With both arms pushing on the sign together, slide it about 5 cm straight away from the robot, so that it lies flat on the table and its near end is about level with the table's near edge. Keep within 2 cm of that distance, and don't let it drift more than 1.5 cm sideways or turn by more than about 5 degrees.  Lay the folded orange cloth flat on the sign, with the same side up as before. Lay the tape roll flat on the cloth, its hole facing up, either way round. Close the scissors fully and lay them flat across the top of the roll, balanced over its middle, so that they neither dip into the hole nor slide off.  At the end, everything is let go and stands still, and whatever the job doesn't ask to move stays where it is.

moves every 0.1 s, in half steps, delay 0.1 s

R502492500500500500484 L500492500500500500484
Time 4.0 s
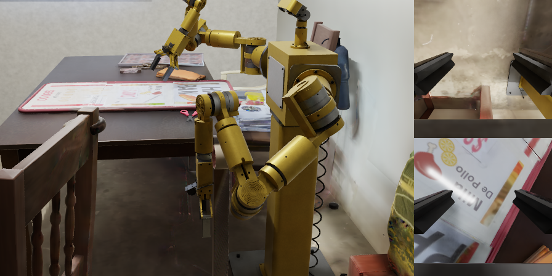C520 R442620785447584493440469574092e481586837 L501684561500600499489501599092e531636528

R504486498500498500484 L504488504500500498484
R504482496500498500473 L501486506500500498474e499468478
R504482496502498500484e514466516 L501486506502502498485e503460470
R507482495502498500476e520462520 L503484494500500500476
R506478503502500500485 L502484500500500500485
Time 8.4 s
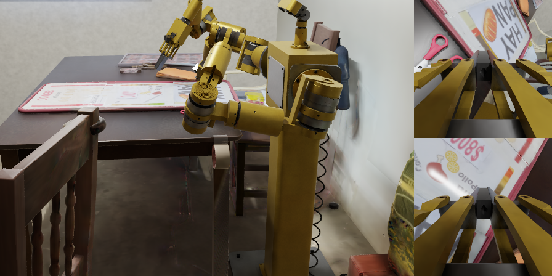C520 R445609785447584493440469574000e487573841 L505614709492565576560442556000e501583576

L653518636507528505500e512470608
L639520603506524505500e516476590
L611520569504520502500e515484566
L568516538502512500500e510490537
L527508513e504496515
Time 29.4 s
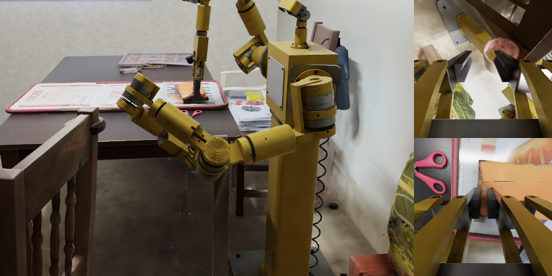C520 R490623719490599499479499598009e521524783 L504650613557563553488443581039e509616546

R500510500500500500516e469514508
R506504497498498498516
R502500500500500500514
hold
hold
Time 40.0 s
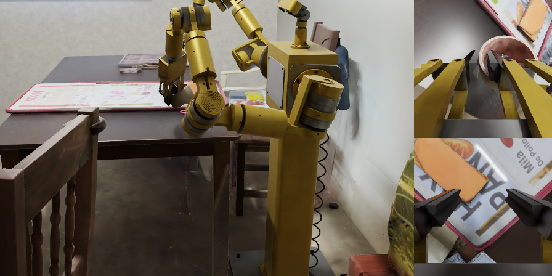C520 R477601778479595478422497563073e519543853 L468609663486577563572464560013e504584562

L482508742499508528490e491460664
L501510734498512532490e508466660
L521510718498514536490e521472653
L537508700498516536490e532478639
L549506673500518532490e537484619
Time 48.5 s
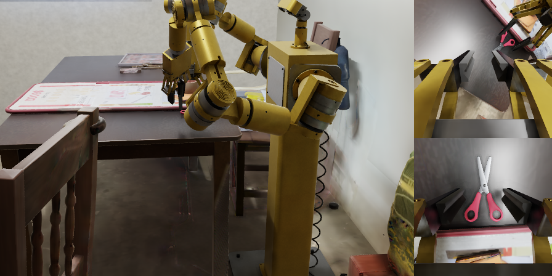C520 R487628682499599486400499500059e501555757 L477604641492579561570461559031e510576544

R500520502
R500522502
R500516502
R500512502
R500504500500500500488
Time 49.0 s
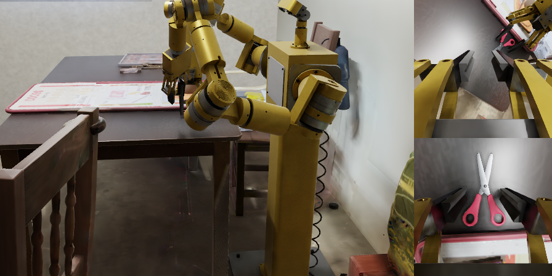C520 R487633682500599486400499499056e499556758 L477604641492579561570461559031e510576544

R500498500500500500488
R500494502500500500479
R500494502500500500488e498508496
R500496500500500500481e497510494
R504498498500500498488
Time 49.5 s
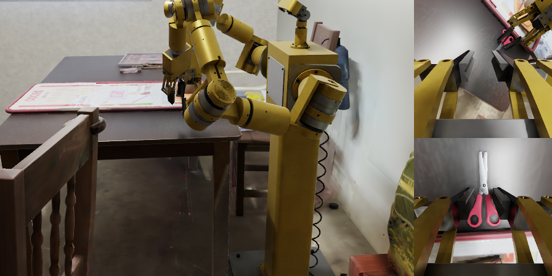C520 R486632682499599486400499500028e499557758 L477604641492579561570461559031e510576544

R500500500500500498479
R500500500500500500482
R500502500500500500483
R500500500500500500483
hold
R500490498
R500480496
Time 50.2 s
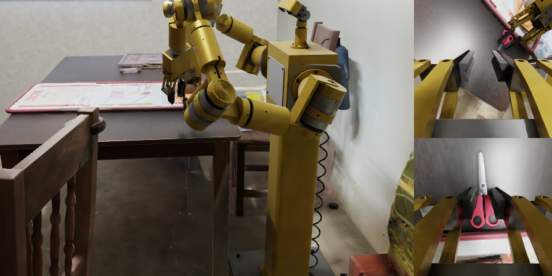C520 R486632683500599487400500500024e499557757 L477604641492579561570461559031e510576544

R500476496
R502476496
R502476496
R501474494
R500484496
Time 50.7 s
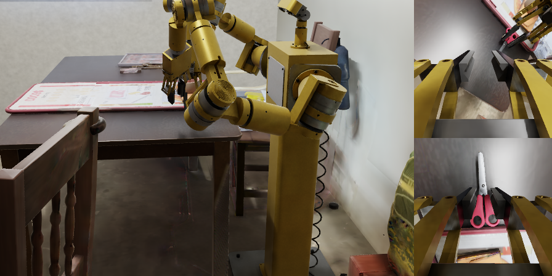C520 R486625682500599487400500500024e503555755 L477604641492579561570461559031e510576544

R502496498
hold
hold
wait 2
R495492506e497496506
R483476526498500502490e487484529
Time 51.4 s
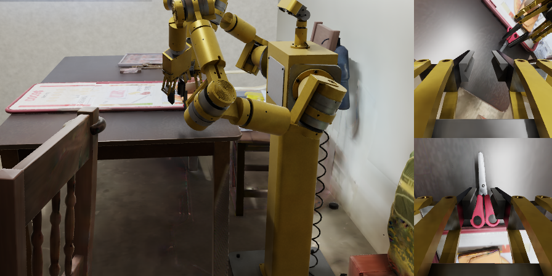C520 R487625682500599487400500500024e503553758 L477604641492579561570461559031e510576544

R471456557498500504490e473470563
R457440592497500506490e465458593
R460432616e466454617
R466434639e473454634
R479444651e482460643
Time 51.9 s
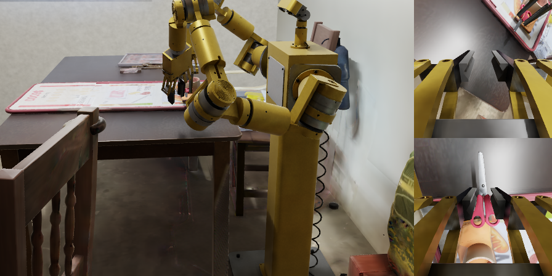C520 R480611705498599485400498498024e497546778 L477604641492579561570461559031e510576544

R492456654500504502490e491468648
R507468648502504500490e500478637
R515480629500502496490e506488620
R517490599e509496594
R511496562500502498490e507500557
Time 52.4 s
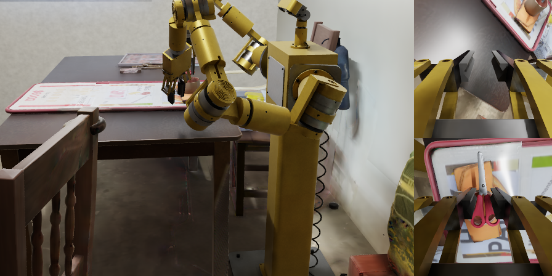C520 R483604739499599486400499499024e496540807 L477604641492579561570461559031e510576544

R505498525e504500521
R500500504
hold
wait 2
R500508500
R500516500
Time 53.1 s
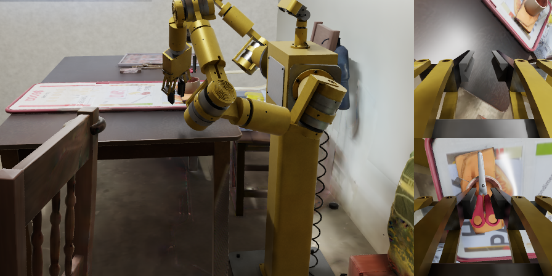C520 R483604743500599486400500500024e496540814 L477604641492579561570461559031e510576544

R500520500
R500520500
R500520502
R500520502
R500516502
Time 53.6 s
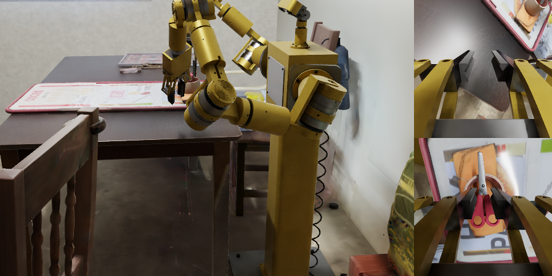C520 R483609743500599486400500499024e496542815 L477604641492579561570461559031e510576544

R502510502
R500504500500500500517
R500502500500500500517
R500502500500500500515
hold
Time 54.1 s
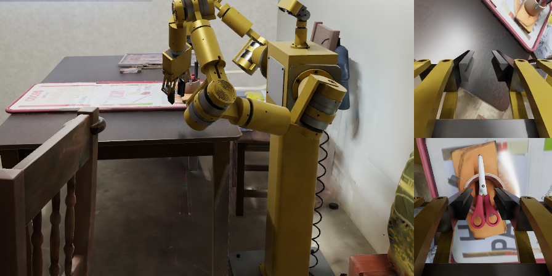C520 R484610743500599486400500499039e495542816 L477604641492579561570461559031e510576544

hold
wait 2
R500490500500500500505
R500482500500500500505
R500478500500500500508
R500478498500500500506
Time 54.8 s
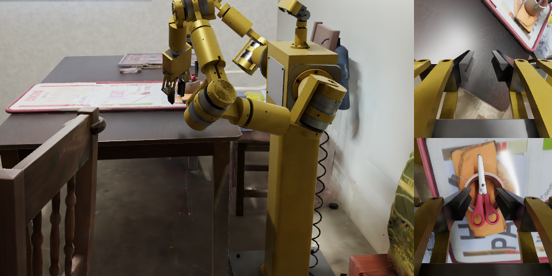C520 R483608743500599487400500500043e496542815 L477604641492579561570461559031e510576544

R500478498500500500509
R500478498500500500506
R500478498500500500508
R500478498500498502506
R500478500500500502509
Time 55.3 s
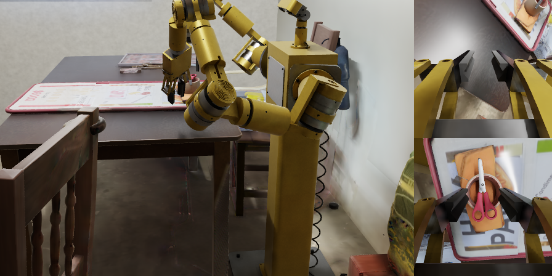C520 R483603743500599487400500500054e497540813 L477604641492579561570461559031e510576544

R500476500500500500506
R500486498
R500496496
hold
hold
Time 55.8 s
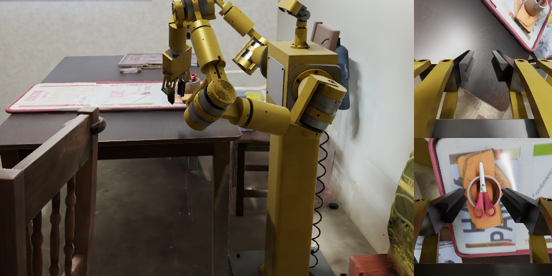C520 R483600743500599487400500500058e498539811 L477604641492579561570461559031e510576544

hold
hold
hold
hold
hold
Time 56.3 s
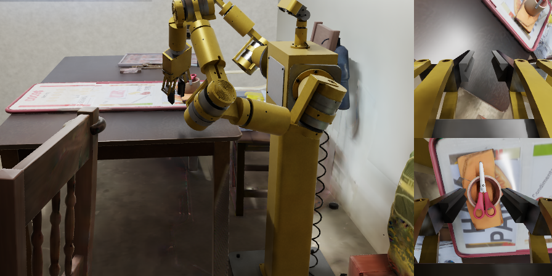C520 R483600743500599487400500500058e498538811 L477604641492579561570461559031e510576544

hold
hold
hold
hold
hold
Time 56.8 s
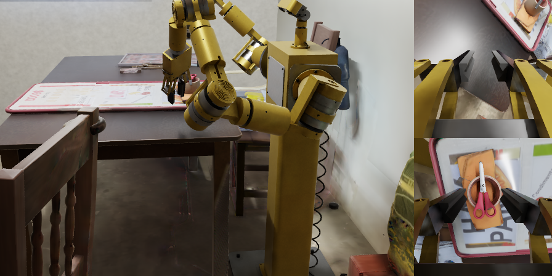C520 R483600743500599487400500500058e498538811 L477604641492579561570461559031e510576544

done
